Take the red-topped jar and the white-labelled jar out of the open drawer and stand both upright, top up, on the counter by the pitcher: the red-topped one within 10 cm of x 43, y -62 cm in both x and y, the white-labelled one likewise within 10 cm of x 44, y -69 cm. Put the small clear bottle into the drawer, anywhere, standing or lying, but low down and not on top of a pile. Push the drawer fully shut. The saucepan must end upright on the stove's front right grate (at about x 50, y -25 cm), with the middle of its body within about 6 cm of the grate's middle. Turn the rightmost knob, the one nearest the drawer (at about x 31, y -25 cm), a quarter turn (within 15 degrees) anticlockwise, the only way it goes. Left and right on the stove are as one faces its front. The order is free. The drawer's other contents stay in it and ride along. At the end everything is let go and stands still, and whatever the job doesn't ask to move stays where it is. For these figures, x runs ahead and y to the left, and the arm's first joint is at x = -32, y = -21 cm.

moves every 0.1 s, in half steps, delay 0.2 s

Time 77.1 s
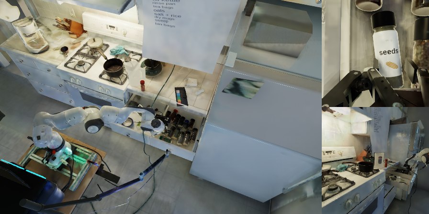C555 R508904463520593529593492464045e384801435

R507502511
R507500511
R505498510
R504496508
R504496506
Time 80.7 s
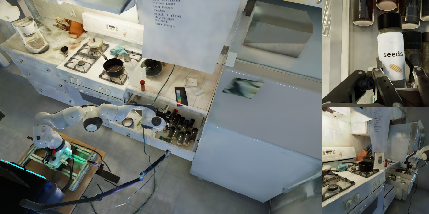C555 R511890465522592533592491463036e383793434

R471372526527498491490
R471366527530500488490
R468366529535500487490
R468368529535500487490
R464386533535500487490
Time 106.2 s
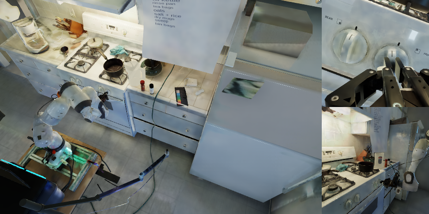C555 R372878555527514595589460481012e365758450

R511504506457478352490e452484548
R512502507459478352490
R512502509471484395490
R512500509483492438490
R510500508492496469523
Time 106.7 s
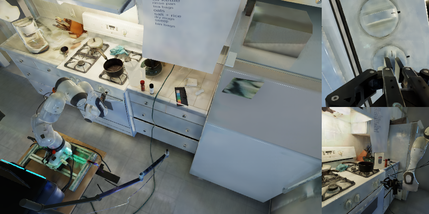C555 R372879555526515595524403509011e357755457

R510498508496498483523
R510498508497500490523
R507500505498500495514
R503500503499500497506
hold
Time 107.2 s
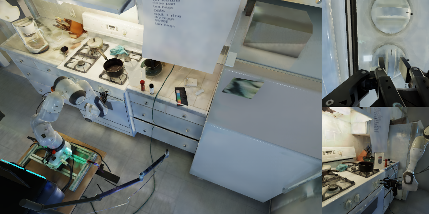C555 R373879556527515595505401514032e355754460

hold
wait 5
R489494477
R481490454
R473486436
R471478429e509472459
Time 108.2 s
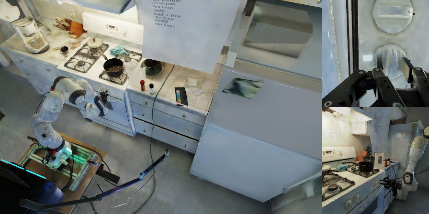C555 R373880555527516595504401516034e354754460

R474472433e513472454
R481470448
R482470457505498498500
R478470466505496498500
R476472472505494498500
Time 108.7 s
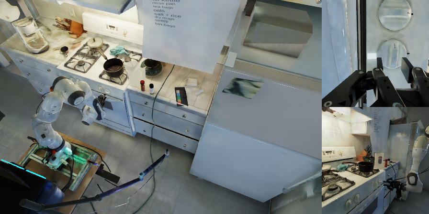C555 R371880546529518594505402517034e355752457

R476472474505494498500e514486463
R478472474507496498500e517488461
R482474474506496500500
R483474472506498500500
R482476478504496500500
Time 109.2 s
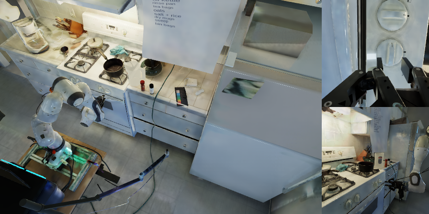C555 R369879542528518594504402517034e356750454

R484474485505496498500
R484474492505496498500e510492474
R488474493507496498500e512494474
R488478493507496498500
R490480492504496500500
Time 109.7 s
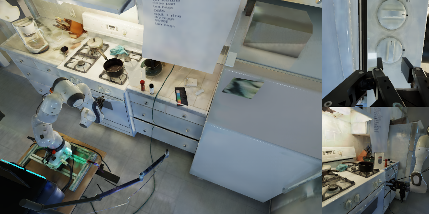C555 R368878540529518594504402517034e357750452

R492484493
R495488496
R496490499
R497494501
hold
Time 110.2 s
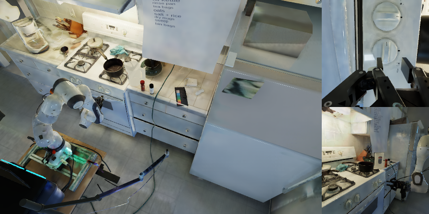C555 R367876539527516595504401515034e358749449

hold
hold
hold
hold
hold
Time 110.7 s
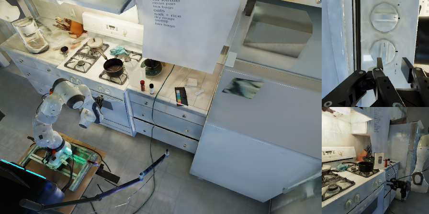C555 R366875539527515595504401515034e358749449

hold
hold
hold
hold
hold
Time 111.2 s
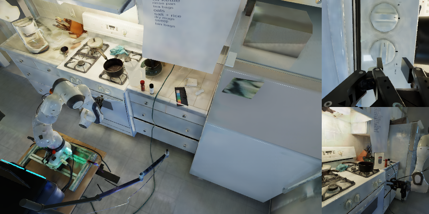C555 R366875539527515595504401515034e358749449

hold
hold
hold
hold
hold
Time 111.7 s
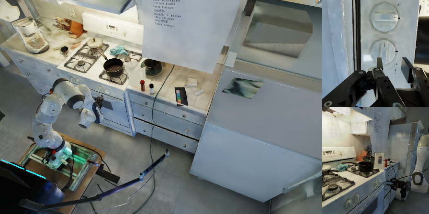C555 R366875539527515595504401515034e358749449

done
